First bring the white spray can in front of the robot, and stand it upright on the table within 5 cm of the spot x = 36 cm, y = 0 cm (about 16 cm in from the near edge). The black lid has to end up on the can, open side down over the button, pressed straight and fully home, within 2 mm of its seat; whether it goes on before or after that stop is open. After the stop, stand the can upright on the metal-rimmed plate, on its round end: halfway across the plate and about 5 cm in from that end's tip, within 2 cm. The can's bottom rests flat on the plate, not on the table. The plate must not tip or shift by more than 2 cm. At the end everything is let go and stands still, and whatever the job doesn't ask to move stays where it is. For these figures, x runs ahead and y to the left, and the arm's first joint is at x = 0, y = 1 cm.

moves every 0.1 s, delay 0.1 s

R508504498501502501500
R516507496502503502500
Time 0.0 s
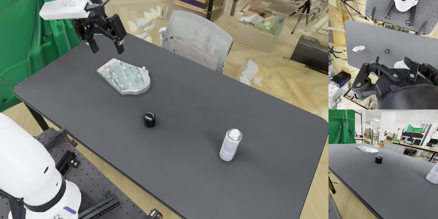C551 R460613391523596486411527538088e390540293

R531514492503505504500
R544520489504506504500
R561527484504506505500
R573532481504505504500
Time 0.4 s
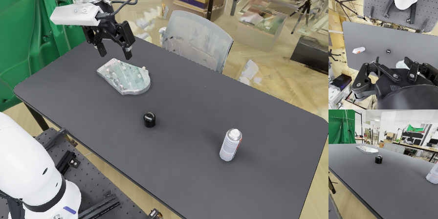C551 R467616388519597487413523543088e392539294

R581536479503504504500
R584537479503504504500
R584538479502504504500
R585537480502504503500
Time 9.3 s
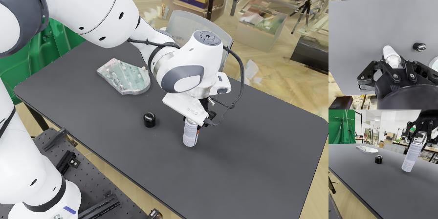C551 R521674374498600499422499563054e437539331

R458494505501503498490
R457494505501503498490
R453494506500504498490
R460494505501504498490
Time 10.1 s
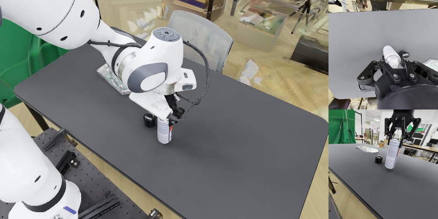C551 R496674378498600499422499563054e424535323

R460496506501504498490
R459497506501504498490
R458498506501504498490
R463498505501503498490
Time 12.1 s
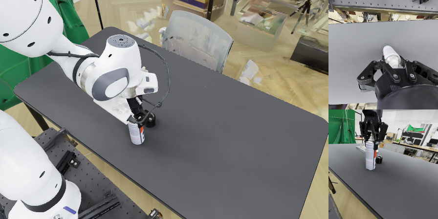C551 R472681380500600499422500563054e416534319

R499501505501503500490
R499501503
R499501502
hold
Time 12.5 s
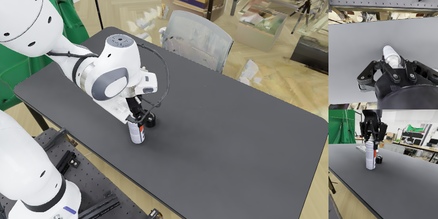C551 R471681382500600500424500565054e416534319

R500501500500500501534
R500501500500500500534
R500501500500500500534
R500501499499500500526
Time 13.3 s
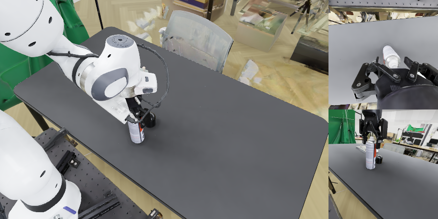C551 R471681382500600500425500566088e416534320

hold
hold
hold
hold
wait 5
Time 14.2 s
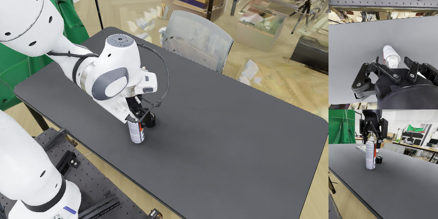C551 R472681382500600500424500565088e416534320

hold
hold
R500500499500500500460
R500500499500500500460
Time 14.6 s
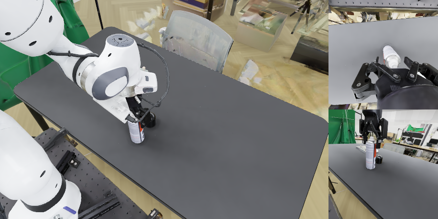C551 R471681382500600500424500565086e416534320

R500500499500500500460
R500500499500500500460
R500500499500500500460
R500500500500500500460
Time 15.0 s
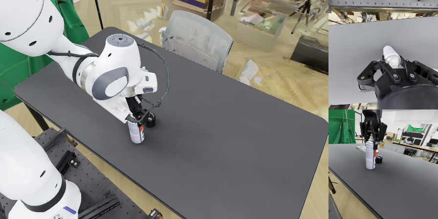C551 R471681382500600500424500565054e416534320

R500500500500500500460
R500500500500500500460
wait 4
R500492500
R500483501
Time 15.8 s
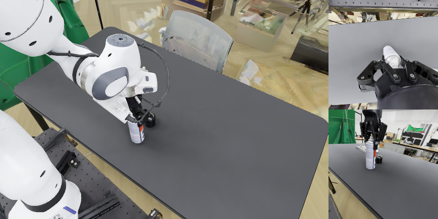C551 R471681382500600499424500565054e416534319

R500467505
R500451511
R499441527
R498436541502500498490
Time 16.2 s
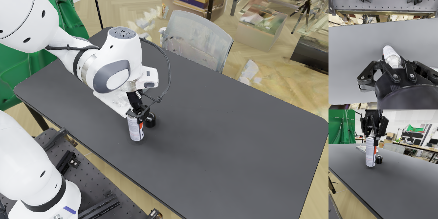C551 R472672383499600498424500565054e413534316

R496450550
R493467555
R492482556
R492493543
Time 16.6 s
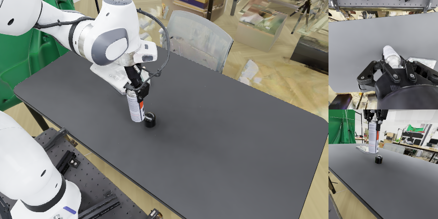C551 R472659396502600499424502565054e410534314

R494501544
R494504547
R494505554
R494504546
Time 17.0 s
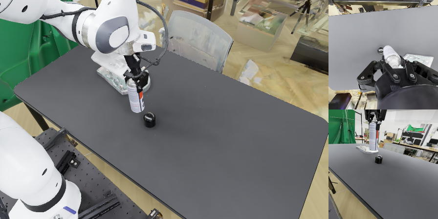C551 R471660407502600499424502565054e414534321

R494505549
R495506550
R495506555
R496504546
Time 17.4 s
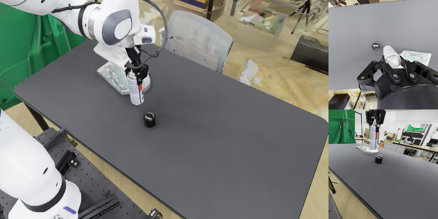C551 R470662419501600499425501566054e419535330

R496506548
R497506549
R496507554
R496505545
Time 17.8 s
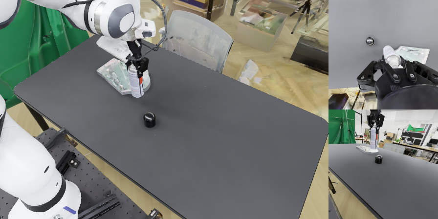C551 R470664430500600499425501566054e424538338

R495508546
R495509546
R495510547
R495508542
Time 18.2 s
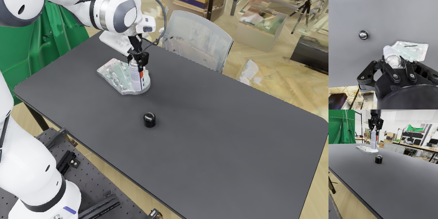C551 R470667441500600499425501566054e429541346

R495510537
R495510532
R495509527
R495508524
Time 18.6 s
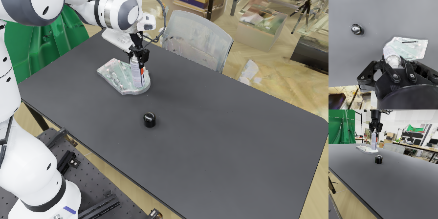C551 R469671449500600499425500566054e432545353

R495506521
R495503517
R495503514
R495503512
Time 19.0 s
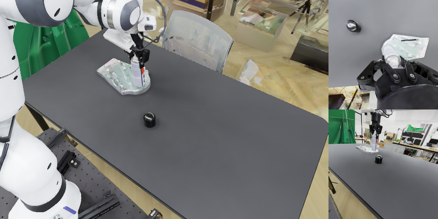C551 R469674453500600499425500566054e434548356

R494504511
R494505511
R494503511
R495500510
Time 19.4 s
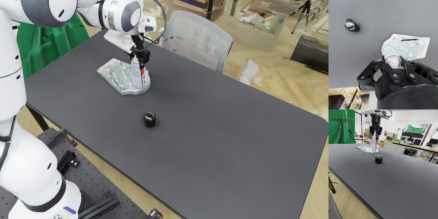C551 R469675453499600498425501566054e434549358

R495500509
R495500508
R494500508
R494500508
R495500508
R497500506
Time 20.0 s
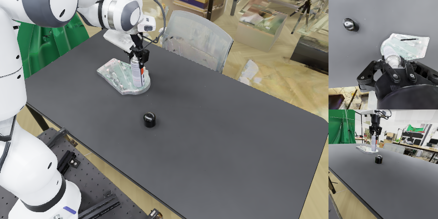C551 R468675455500600499424501566054e434549358

R500500503
R503500501
R503500500
R502500499
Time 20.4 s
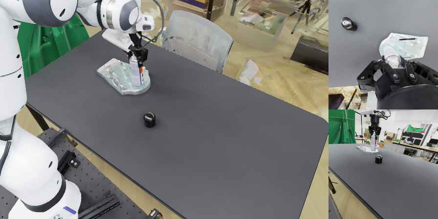C551 R468675456500600499424501566054e434549359

hold
hold
hold
hold
R500499499500499500534
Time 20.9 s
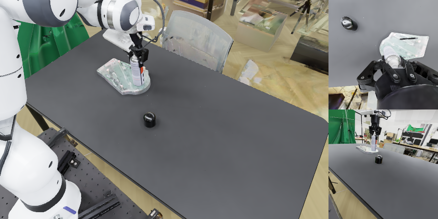C551 R468675456500600499425501566054e434549359

R500499499500499500534
R499499499500499500534
R499498499500499500526
R500491499500499500517
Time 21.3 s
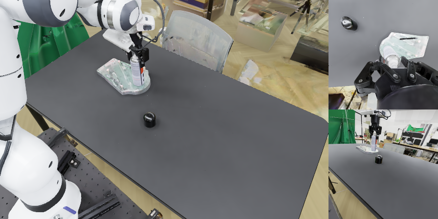C551 R468675456500600500425501566080e434549359

R500483498500499500507
R501467495
R501454492
R505448472
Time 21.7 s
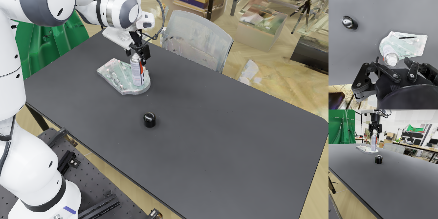C551 R469670457502600501425501566088e432547356

R509447454
R513473435
R513499421499500503500
R511525416499500504500
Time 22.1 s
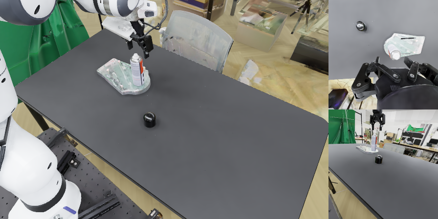C551 R474659445503600500424503565088e429542347

R510540418500500504500
R509547422501499503500
R509548425502499502500
R508546431
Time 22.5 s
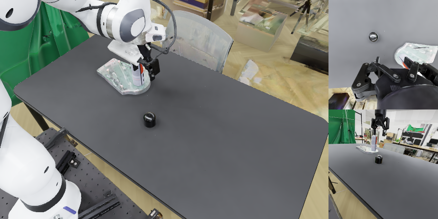C551 R480672423502600498424502565088e429539341

R508544435
R506538446
R505534455
R502528471
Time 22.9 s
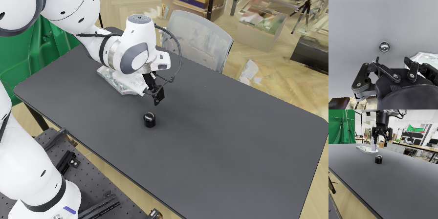C551 R483685406502600499424502565088e431539339

R500524482
R499516491
R499510496
R500505497
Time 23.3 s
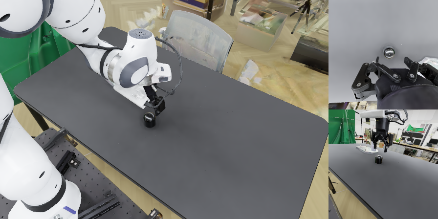C551 R483690402502600499424502565088e433540340

R500503498
R500502498
R500502498
R500502497
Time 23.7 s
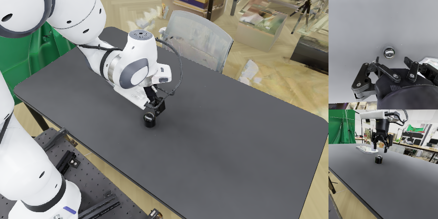C551 R484690402501600500424501565088e433540340

R499502498
R498502499
R497501501
R498501502
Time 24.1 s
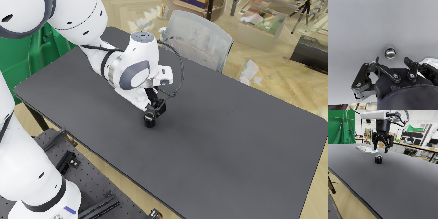C551 R484691401500600500424500565088e433540340

R499500501
hold
hold
hold
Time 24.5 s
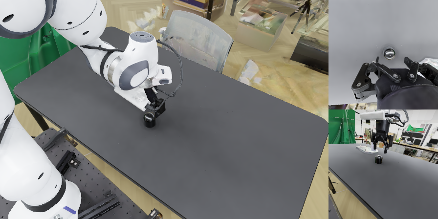C551 R483691401500600500424500565088e434541341

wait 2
R500509500
R500518500
R500526499
R500530499
R500529499
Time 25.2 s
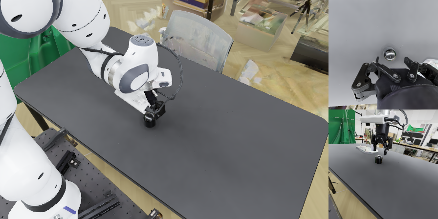C551 R483696401500600501424500565088e436542343

R501524500
R502518501
R504514502
R504511503
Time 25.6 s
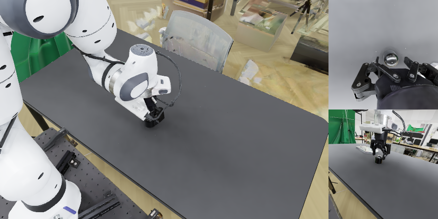C551 R482702400500600501424500565088e440545347

R505510503
R505511503
R505511503
R505509503
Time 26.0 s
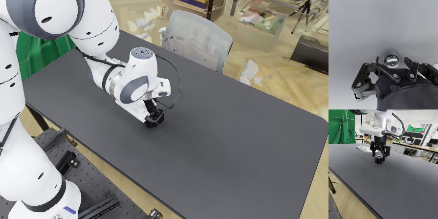C551 R482705400500600501424499565088e441546349

R505507503
R505504503
R505502503
R505501503
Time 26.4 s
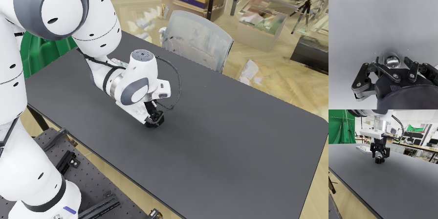C551 R482706400500600501424499565088e442547350

R505501502
R504501502
R503501500
R502501499
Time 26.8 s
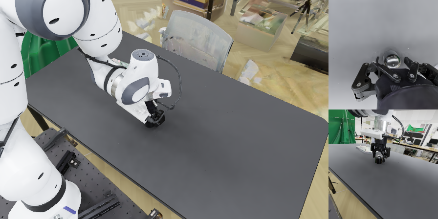C551 R483706401500600501424499565088e443548350

hold
hold
hold
R498499500
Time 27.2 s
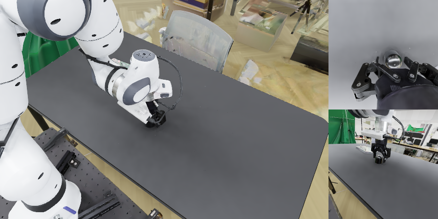C551 R484707401500600501424500565088e443548351

R498499500
R498499500
hold
hold
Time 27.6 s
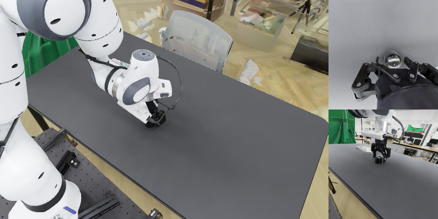C551 R484707401500600500424500565088e443548351

hold
hold
hold
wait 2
R500499500500500500460
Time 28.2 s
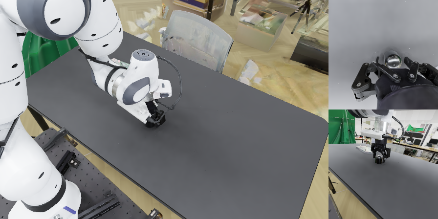C551 R483707401500600500424500565088e443548351

R500499500500500500460
R500499500500500500460
R500499500500500500460
R500499500500500500460
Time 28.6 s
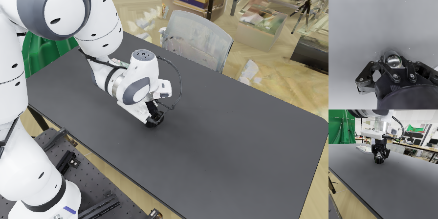C551 R483707401500600500424500565054e443548351

R500499500500500500460
R500499500500500500460
R500499500500500500460
R500499500500500500460
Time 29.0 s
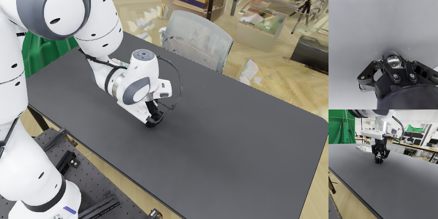C551 R483707401500600500424500565053e442548350

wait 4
R500492501
R500484501
R499469505
R497456509
R494442519
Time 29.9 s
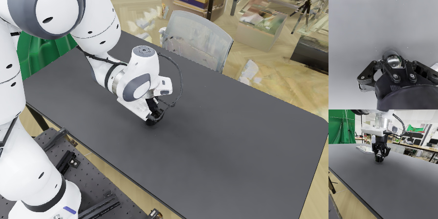C551 R484702401500600499424500565053e440546348

R490433528
R486430539
R483432547
R481439554
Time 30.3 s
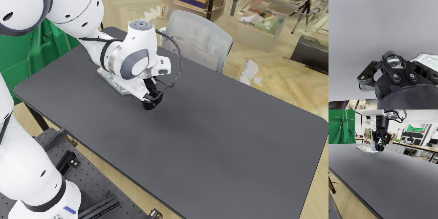C551 R482684409500600499424501565053e431540340

R481446558
R482451561
R484454563
R485456565
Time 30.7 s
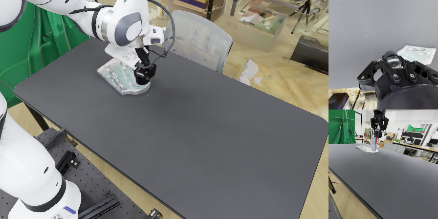C551 R475663427501600500424501565053e425537337

R485458567
R485471569
R485483570
R489507559
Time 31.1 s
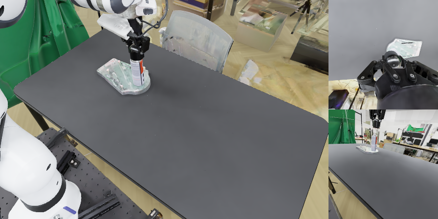C551 R470648444502600501424501565053e425539341

R493527547
R498534531
R500532520
R501522516
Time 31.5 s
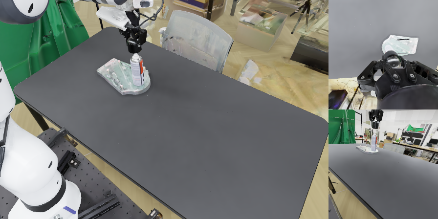C551 R468653452501600498425502566053e428542348

R500513514
R500508514
R500506513
R499507512
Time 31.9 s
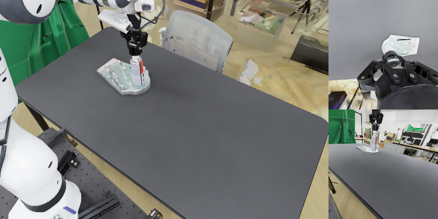C551 R469655453501600498425502566053e429543350

R499508511
R499508510
R499506508
R500504505
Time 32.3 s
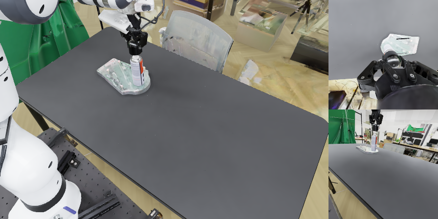C551 R468656455501600499424501565053e429544351

R501501502
hold
R501498498
R500498498
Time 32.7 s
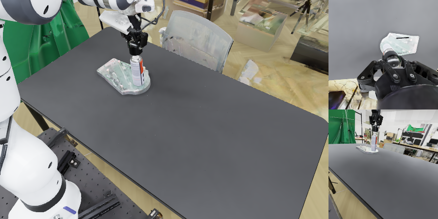C551 R469657456500600500424500565053e430544352

R499498498
R499499498
R499499498
R499499498
R499499498
R499499498
R499499498
R499499498
R499499498
R499499498
R499499498
R499500498
R499500498
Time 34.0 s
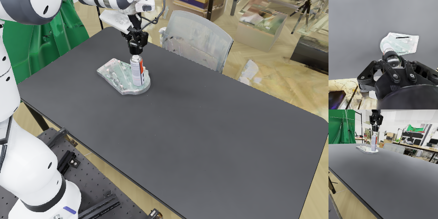C551 R469657456500600500424500565053e430544352

R499501498
R499501498
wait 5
R500506499
R499513498
R500520498
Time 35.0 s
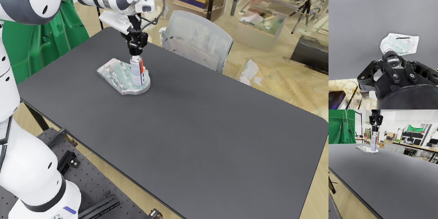C551 R468658455500600499424501565053e430544352

R501525501
R502525504
R503524506
R504520507
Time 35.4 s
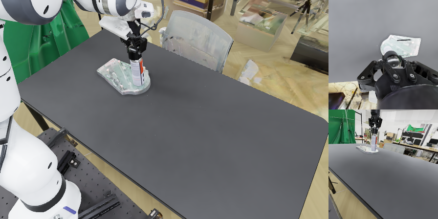C551 R467663454499600499424500565053e431545353

R505517507
R505516506
R504516505500500500490
R503519503
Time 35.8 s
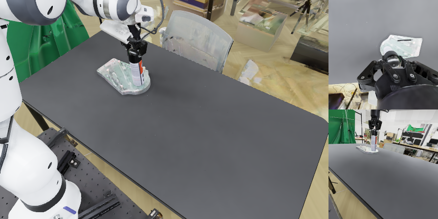C551 R467665454499600499424500565053e431546354

R502524501498500501490
R502524501
R502524500
R503516502499500500490
R504509503
R504509503
R504509503
R504509503
R504509503
R503509503
R503509503
R502507502
